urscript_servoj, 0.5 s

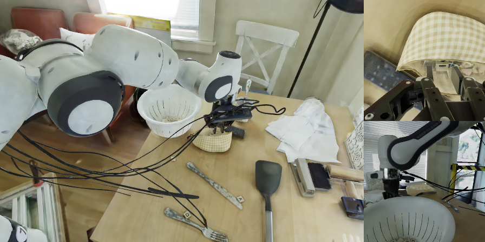R joints 3 56 6 -70 -7 126 -56, 747 94 54, 0 0 -100, -93 38 0, 30. Camera 328 -348 688, 35 63 -70, 87 -50 -2
servoj([0.0539, 0.9796, 0.1026, -1.2304, -0.1195, 2.1983, -0.9834])
rq_move(167)

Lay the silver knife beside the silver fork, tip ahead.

servoj([0.0528, 0.8456, 0.0634, -1.3988, -0.0787, 2.2313, -0.8111])
